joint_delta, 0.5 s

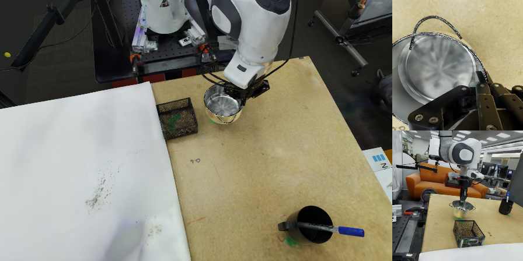R joints 17 14 4 -147 -1 161 29, 416 166 79, 0 0 -100, 13 99 0, 3. Camera 801 -56 717, -44 9 -89, 21 98 -1

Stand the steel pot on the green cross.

R506553492512492541505497
